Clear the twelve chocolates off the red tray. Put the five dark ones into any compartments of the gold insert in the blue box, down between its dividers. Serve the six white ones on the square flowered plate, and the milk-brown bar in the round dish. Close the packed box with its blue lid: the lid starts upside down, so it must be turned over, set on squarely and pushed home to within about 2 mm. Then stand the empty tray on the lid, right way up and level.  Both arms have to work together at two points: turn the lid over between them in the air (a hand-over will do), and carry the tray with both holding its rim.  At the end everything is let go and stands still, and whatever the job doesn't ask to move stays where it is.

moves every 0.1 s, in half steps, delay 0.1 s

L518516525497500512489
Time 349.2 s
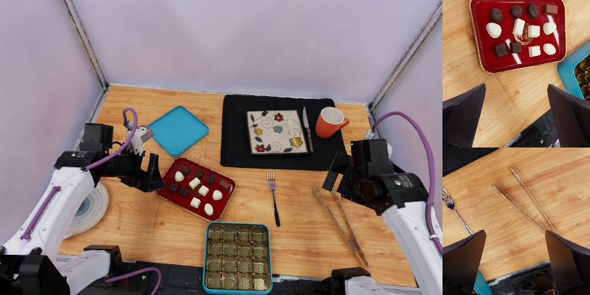C556 R592667328528580553590499456084 L461677340559570540578464448085

L535532548494498524489
L560554586491496543480
L570562622494490557487
L567566644498486562479
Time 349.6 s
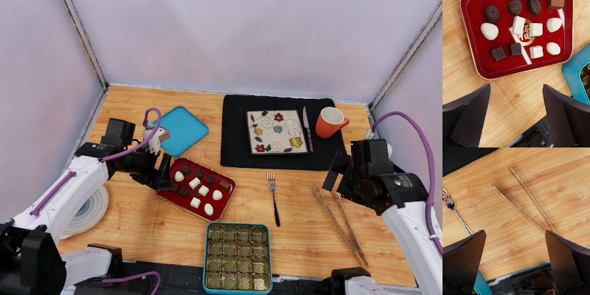C556 R592667328528580553590499456084 L470686346548583529580472446063

L564566648502482566487
L542558622507482552485
L524556589507482540493
L501542544506484524495
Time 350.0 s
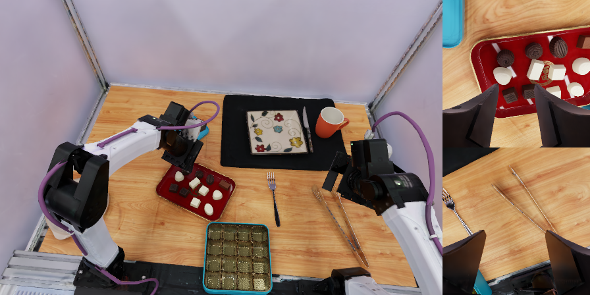C556 R592667328528580553590499456084 L482699363524593527585494448045

L494524528507488514500
L499504522508492505500
L503496520508494503500
L503496514506496502500
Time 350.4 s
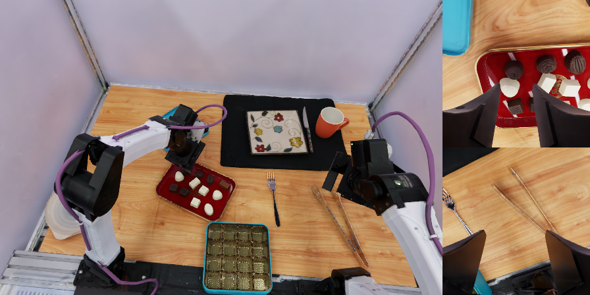C556 R592667328528580553590499456084 L480702365517594528587499451044

L505496512504496502500
L505496510
L505496510
L505496510
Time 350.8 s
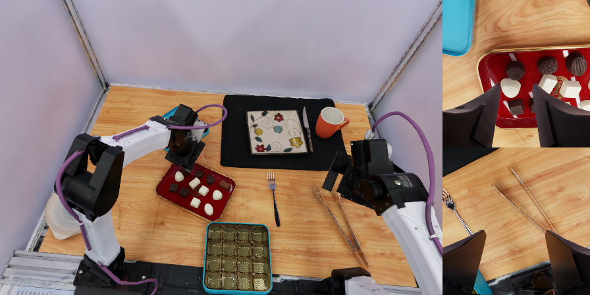C556 R592667328528580553590499456084 L480702366516594529587500452044

L505496510
L505496508
L502498504
hold
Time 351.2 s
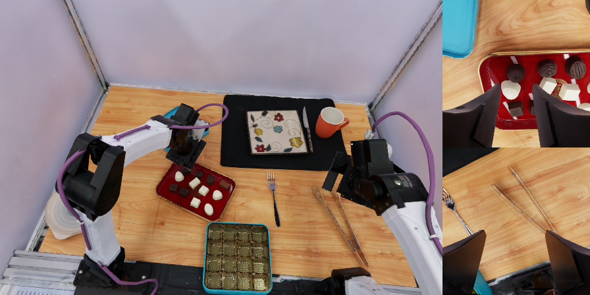C556 R592667328528580553590499456084 L481702367516594530588501452044

hold
hold
L502512506502502498500
L505526514506504498500
L503534512504504498500
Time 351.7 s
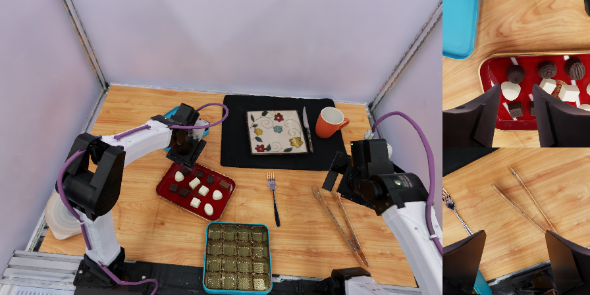C556 R592667328528580553590499456084 L481702368517593532588501453044

L500542504
L494542494
L493540490
L489534485496504502500
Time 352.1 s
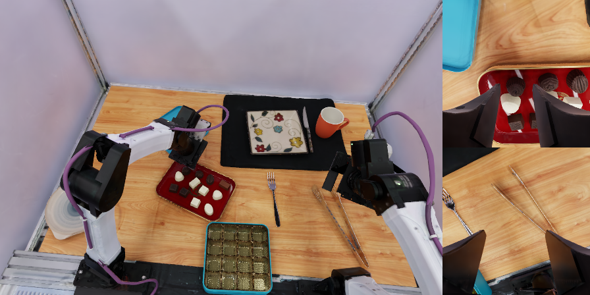C556 R592667328528580553590499456084 L482706370517593533588501453044

L487532481494504504500
L487526479492504505500
L489520483494504502500
L489518485494504502500
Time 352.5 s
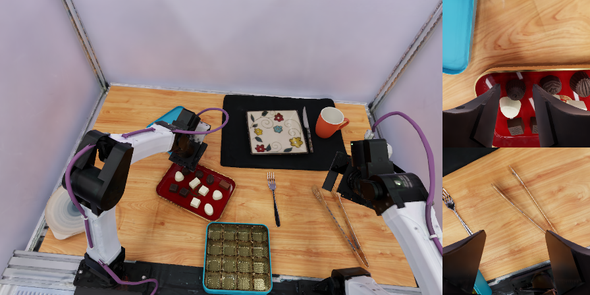C556 R592667328528580553590499456084 L482708369517593533588501453044

L489514485494504502500
L489514485494504502500
L489514485494504502500
L491514485494504502500
L493510488
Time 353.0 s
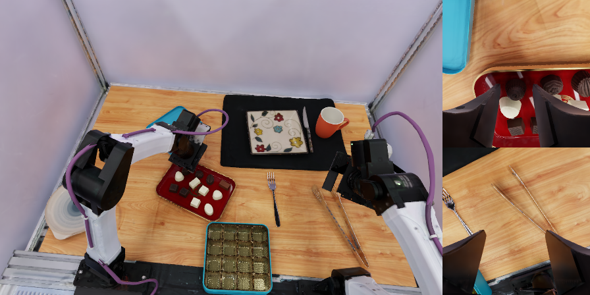C556 R592667328528580553590499456084 L481710368516593532588501452044

L498504494
L498502496
L500502496
L500500496
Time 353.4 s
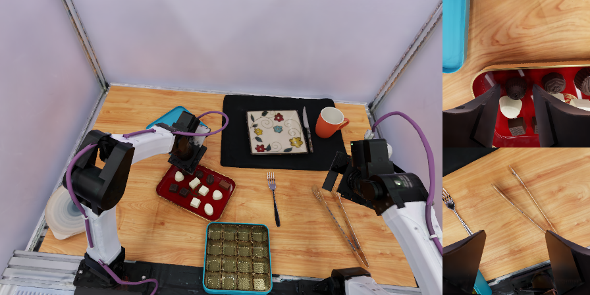C556 R592667328528580553590499456084 L481710367516594531587501451044

hold
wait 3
L500500498500500500474
L498500498500498500474
L498500498500498500481
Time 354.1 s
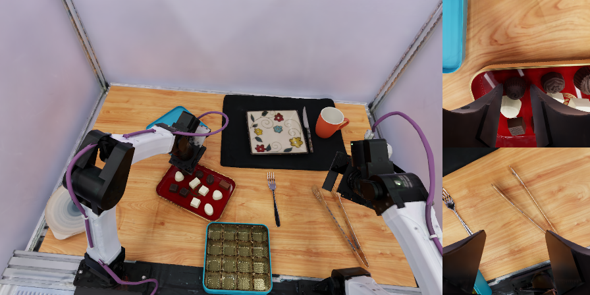C556 R592667328528580553590499456084 L481710367517594530587501450029

L498500498500498500490
L498500498500498500490
L498500498500500500490
L498464498
L498426498
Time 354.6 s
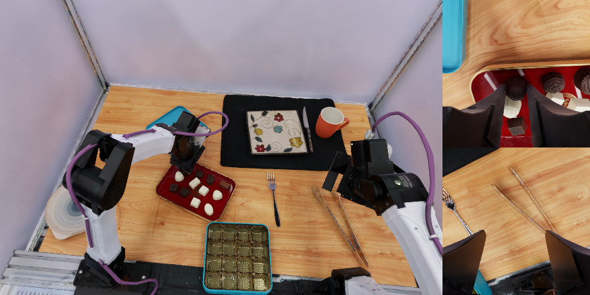C556 R592667328528580553590499456084 L481710367517594530587501450029

L503380488500504500490
L515334487506510498490
L545346447510534495490
L567384397508556497490
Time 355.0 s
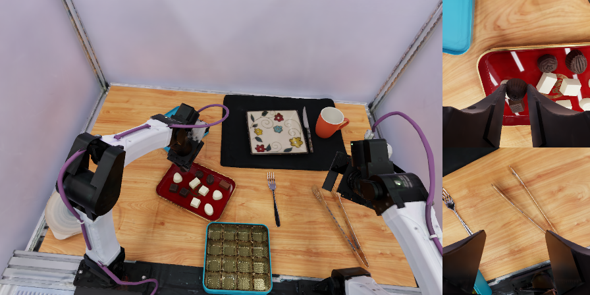C556 R592667328528580553590499456084 L481694365517594530586501449029

L586440348500578500490
L589480328496588502490
L583496330496588502490
L584494338500588500490
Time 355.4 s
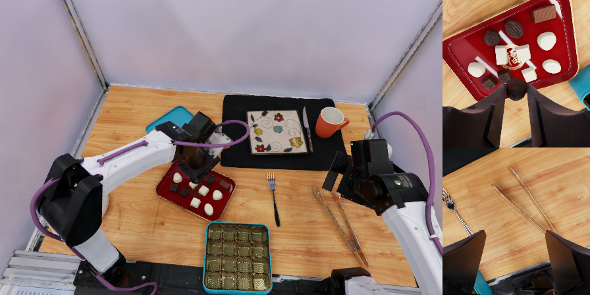C556 R592667328528580553590499456084 L494689340526595519559500419029

L590486344504586496490
L592484346506586494490
L589490352504576494490
L585494358504568494490
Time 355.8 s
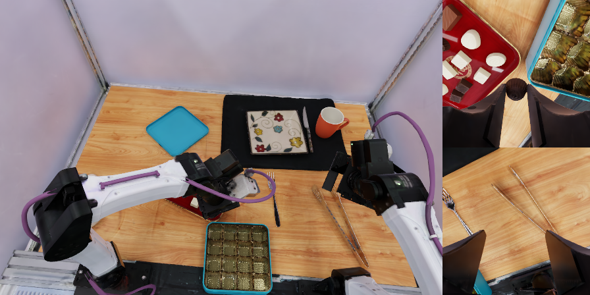C556 R592667328528580553590499456084 L507689314531595506518500402029

L573498383502546494490
L566502406502530494490
L553506450501512492490
L543502481501502490490
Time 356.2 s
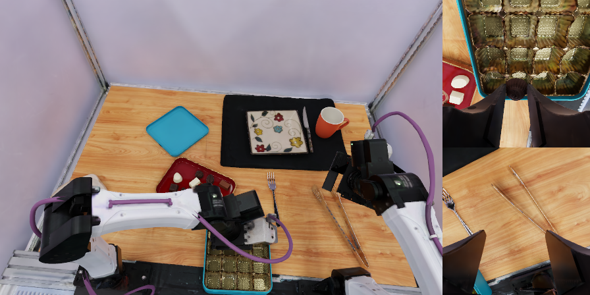C556 R592667328528580553590499456084 L513692296530595498494499400029

L536494502503496488490
L530492504503496490490
L526492504503496492490
L522492507501496492490
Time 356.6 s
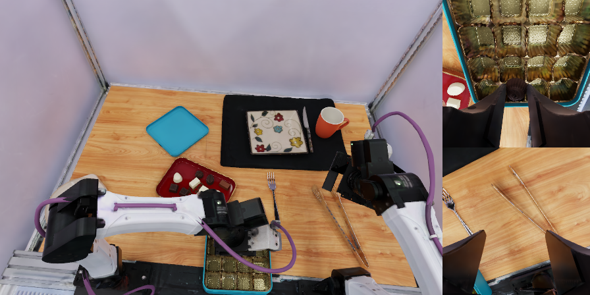C556 R592667328528580553590499456084 L515692296532595498494500400029

L522492507502496494490
L522492505502496494490
L520492505502498494490
L518488505502498494490
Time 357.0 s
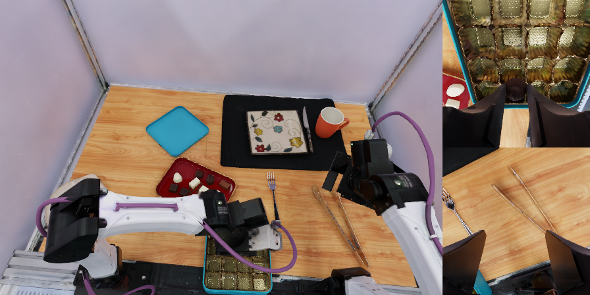C556 R592667328528580553590499456084 L515693296532595498495499400029

L516486505504500494490
L512490503
L504496502
hold
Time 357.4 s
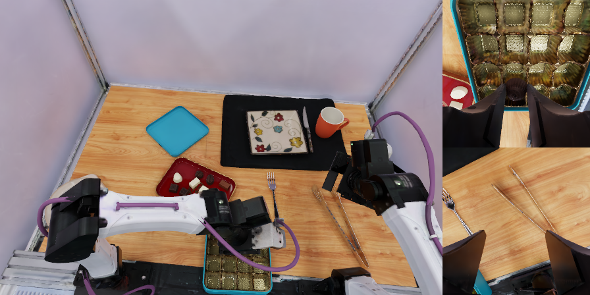C556 R592667328528580553590499456084 L518691296535594499496501400029

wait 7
L494516502498498500490
L492532505
L492546505
L490556503
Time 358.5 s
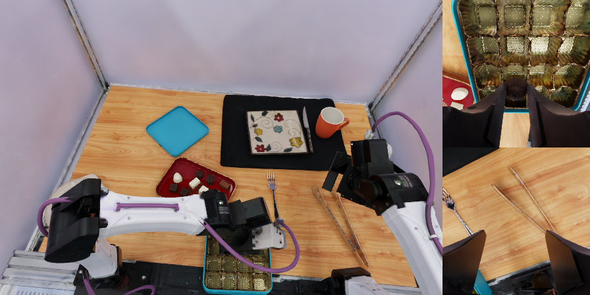C556 R592667328528580553590499456084 L517693296535594500496501400029

L494548502
L498540502
L498530504
L498524502
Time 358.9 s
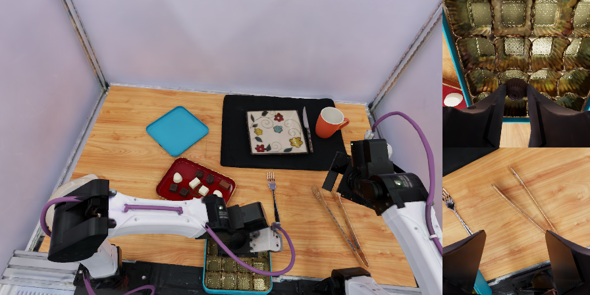C556 R592667328528580553590499456084 L517698296535594500496501400029

L494520502498500502514
L492518503498500502508
L490516501498498504506
L488516501
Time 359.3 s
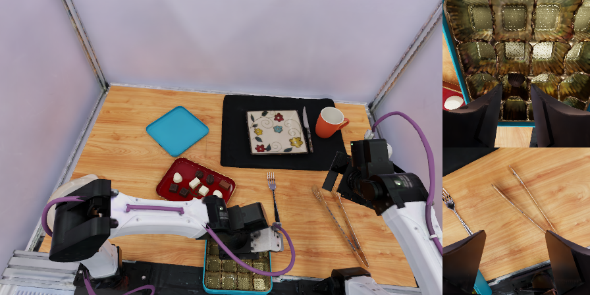C556 R592667328528580553590499456084 L518698296536593500496501400037

L486480503
L484442503
L456424539498504502500
L431408575500506498500
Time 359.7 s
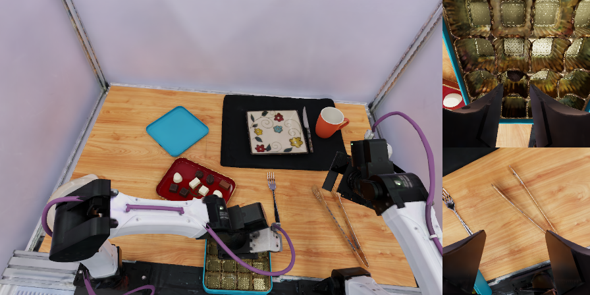C556 R592667328528580553590499456084 L517696297534594499496501400037

L393430611502512498500
L374458620502520502500
L367486617500528504500
L363508607497534508500
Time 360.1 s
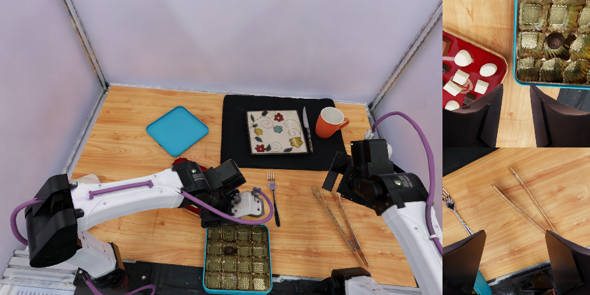C556 R592667328528580553590499456084 L501687319537593504499504400037

L365510605494536506510
L372506602494540502510
L386522594494540500508
L404534590496540498500
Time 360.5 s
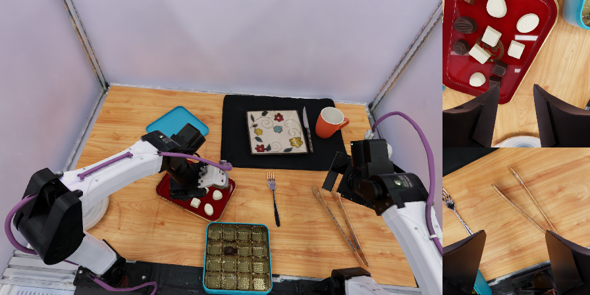C556 R592667328528580553590499456084 L479690339532595500493503400047

L442552558498536496494
L472564532498530494494
L499550508499524492495
L510540497499516492500
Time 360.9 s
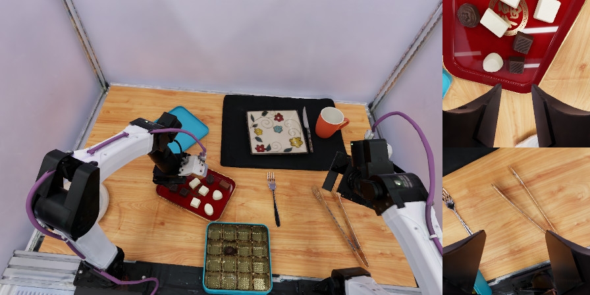C556 R592667328528580553590499456084 L470699348531595496483501401041

L510520495499512492500
L510508495497508492500
L507504491495506492500
L505504488494504494500
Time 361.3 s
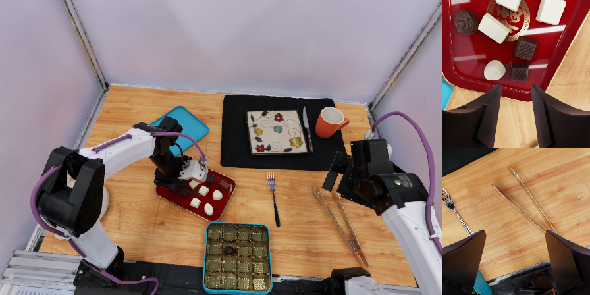C556 R592667328528580553590499456084 L470701349532595497480504402041

L505504486494504494500
L503504486494504494500
L503504486494504496500
L501502490494502498500
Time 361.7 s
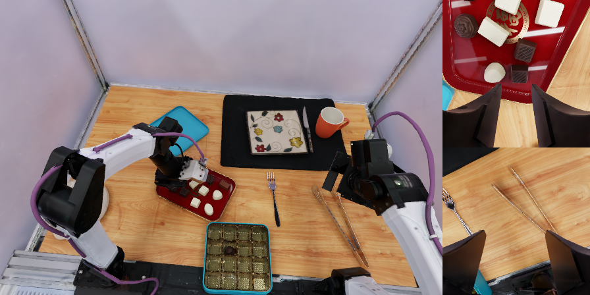C556 R592667328528580553590499456084 L471701348534594496478503402041

L500500494
L498500496
L498498496
L498496498
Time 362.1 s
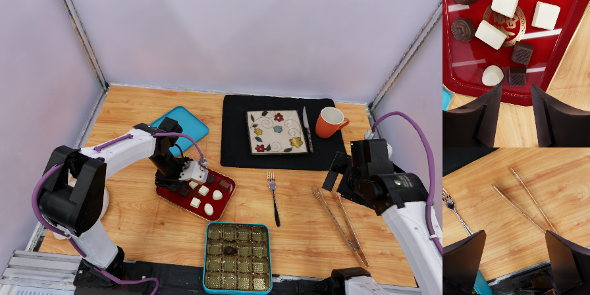C556 R592667328528580553590499456084 L471702347534594494478502402041

hold
hold
L500496502
L500496504
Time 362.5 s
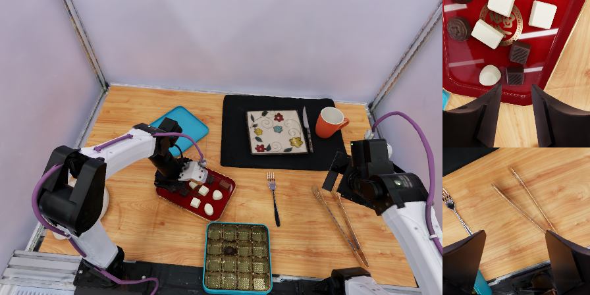C556 R592667328528580553590499456084 L471702347534594493478501402041

L500496504
L502496506
L501510510506500498500
L499526514508500497500
L501536514508500497500
L499544508506500498500
L500544504
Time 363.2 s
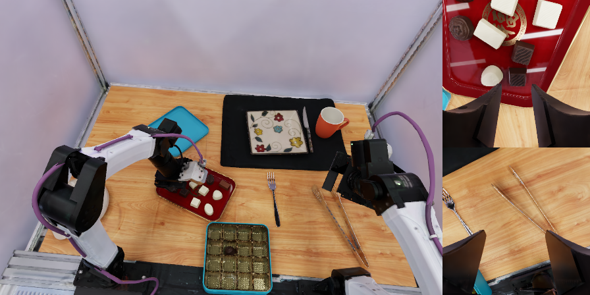C556 R592667328528580553590499456084 L471704348534594495478502402041

L500538504
L498530500
L496526494500500500500
L495520492
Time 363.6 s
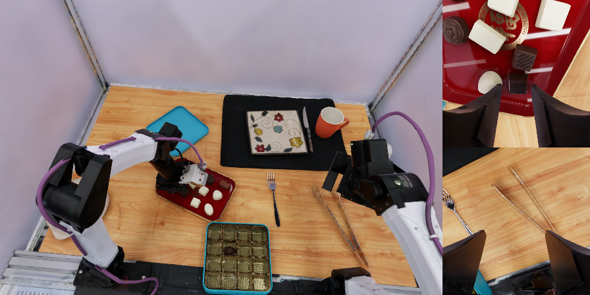C556 R592667328528580553590499456084 L471708348535594495479503402041

L496516496
L498514496
L498514496
L498512496
L498512496
L498512496
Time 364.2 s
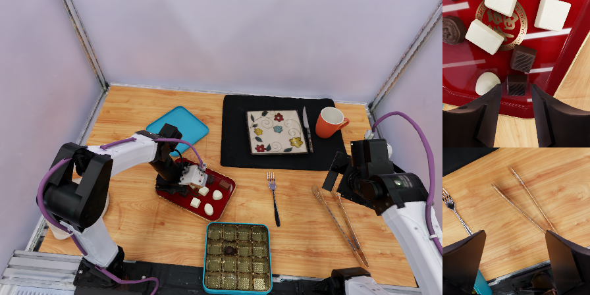C556 R592667328528580553590499456084 L471709347534594495479503402041

L498508498
L498504500
hold
L500500500500502500474
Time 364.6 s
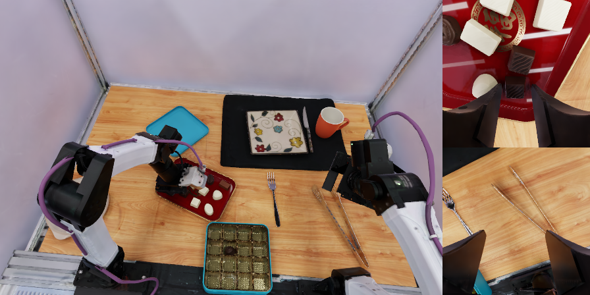C556 R592667328528580553590499456084 L470710347534594495479502402041

L500500498500502500474
L500500498500500500481
L500500498500500500489
L500498498500500500489
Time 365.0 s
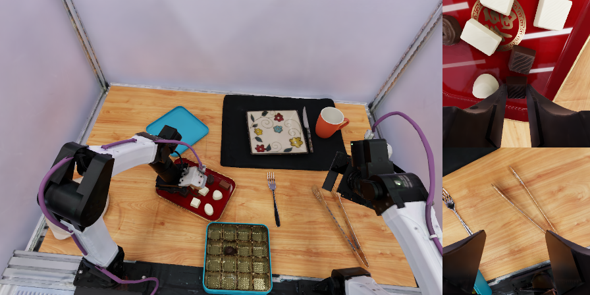C556 R592667328528580553590499456084 L470710347534594495478503402027

L500498498500500500489
L500464498
L500428498
L507382491
L517342491
L555360454502494498490
L584398410496490500490
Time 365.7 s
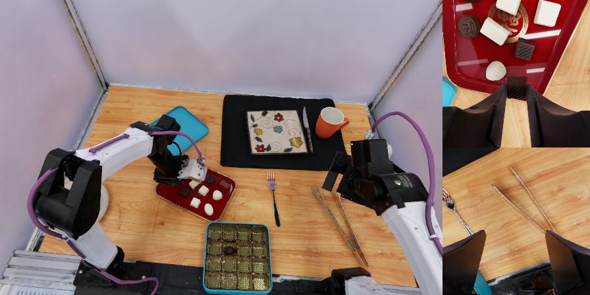C556 R592667328528580553590499456084 L473693349536593499478508403027

L612452372490484503490
L618480368488476505490
L616496378492468507490
L619498390498462504490
